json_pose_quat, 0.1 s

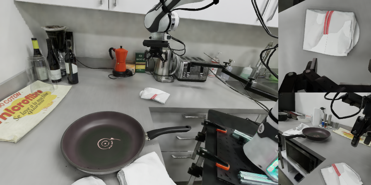R 556 -356 198, -7 -1 -100, 99 13 -7, 88. Camera 285 523 477, 34 -82 -46, -90 -42 9
{"arm": {"position": [0.556, -0.356, 0.198], "rotation": [0.021, -0.661, -0.750, 0.029], "gripper": 0.088}}

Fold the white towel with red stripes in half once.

{"arm": {"position": [0.548, -0.354, 0.199], "rotation": [0.023, -0.658, -0.752, 0.027]}}
